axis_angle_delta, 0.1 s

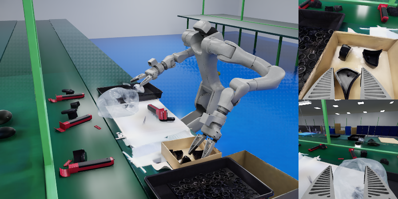R 355 -246 187, 90 31 -31, 33 -94 0, 96. L 313 546 38, 60 15 -79, 24 -97 -1, 78. Camera 982 1678 803, -33 -88 -34, -94 35 0

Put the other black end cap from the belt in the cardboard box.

right position: 0.0 0.0 0.0; rotation: 0.92 -0.16 -0.37 0.1; gripper: 9.8
left position: 0.2 0.2 -0.2; rotation: 0.23 -0.97 -0.07 0.5; gripper: 4.5
